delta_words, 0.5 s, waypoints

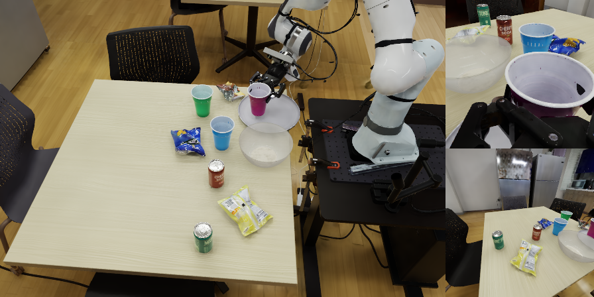R 143 963 1126, -57 33 -75, -80 0 60, 81. Camera 1077, 0 75 66, 100 0 0

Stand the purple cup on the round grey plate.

R left 5 up 4 near 1 tipnear 1 cw 1 tipleft 1 open 1
